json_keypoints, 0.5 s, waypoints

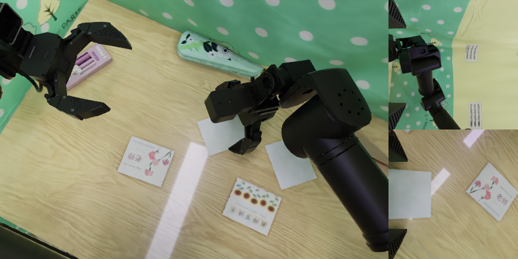R 389 -62 30, -24 26 -94, 75 66 -1, 101. L 340 106 284, 12 -98 17, -99 -12 0, 108. Camera 184 -72 765, 23 9 -97, 38 -93 0
{"right": {"points": [417.3, -92.7, 142.4, 343.6, -102.2, 30.3, 434.5, -21.8, 29.4]}, "left": {"points": [326.2, 223.8, 264.1, 277.0, 98.7, 284.5, 403.9, 114.1, 284.5]}}

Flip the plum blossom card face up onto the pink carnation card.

{"right": {"points": [411.5, -90.0, 109.4, 338.2, -100.4, -2.9, 429.3, -19.8, -4.0]}, "left": {"points": [326.4, 223.8, 264.3, 277.2, 98.8, 284.7, 403.9, 114.0, 284.7]}}
